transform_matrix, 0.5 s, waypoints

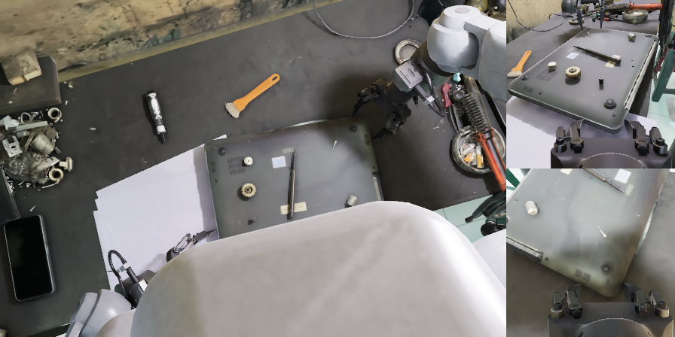R 323 -317 39, -16 36 -92, 92 39 -1, 62. L 156 32 39, 30 -76 -58, -93 -36 -3, 61. Camera 104 -20 1125, 17 -4 -98, -25 -97 0
right matrix: -0.356 0.921 -0.159 0.323 0.850 0.389 0.355 -0.317 0.389 -0.009 -0.921 0.039; gripper: 0.062
left matrix: 0.189 -0.934 0.305 0.156 -0.550 -0.357 -0.755 0.032 0.814 -0.025 -0.581 0.039; gripper: 0.061

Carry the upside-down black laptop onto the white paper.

right matrix: -0.400 0.896 -0.192 0.314 0.808 0.443 0.389 -0.214 0.434 0.001 -0.901 0.047; gripper: 0.057
left matrix: 0.178 -0.924 0.338 0.152 -0.515 -0.380 -0.768 0.091 0.839 -0.038 -0.543 0.054; gripper: 0.058
